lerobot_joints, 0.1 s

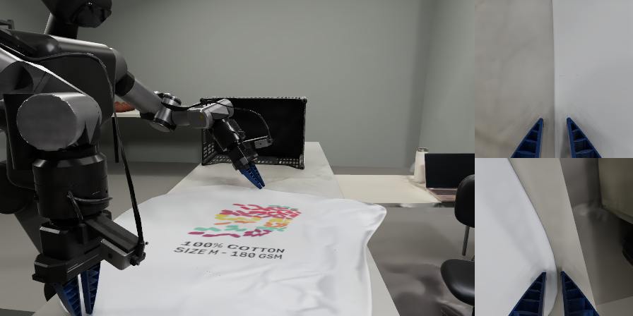R joints -78 -99 99 -99 80 -55 122, 302 -446 16, 0 0 -100, -27 -96 0, 14. L joints -33 52 -28 -104 -138 -61 -116, 505 221 16, 60 -17 -78, -27 -96 0, 22. Camera 590 -854 337, -14 97 -21, 99 15 0
{"right_j1.pos": -78.2, "right_j2.pos": -98.6, "right_j3.pos": 99.0, "right_j4.pos": -98.9, "right_j5.pos": 80.2, "right_j6.pos": -55.1, "right_j7.pos": 121.9, "right_grip.pos": 14, "left_j1.pos": -32.6, "left_j2.pos": 51.6, "left_j3.pos": -28.5, "left_j4.pos": -103.6, "left_j5.pos": -138.3, "left_j6.pos": -61.4, "left_j7.pos": -115.9, "left_grip.pos": 22}

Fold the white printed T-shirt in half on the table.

{"right_j1.pos": -78.3, "right_j2.pos": -98.5, "right_j3.pos": 99.1, "right_j4.pos": -98.9, "right_j5.pos": 80.4, "right_j6.pos": -55.5, "right_j7.pos": 122.2, "right_grip.pos": 0, "left_j1.pos": -32.6, "left_j2.pos": 51.6, "left_j3.pos": -28.6, "left_j4.pos": -103.6, "left_j5.pos": -138.5, "left_j6.pos": -61.4, "left_j7.pos": -116.0, "left_grip.pos": 0}
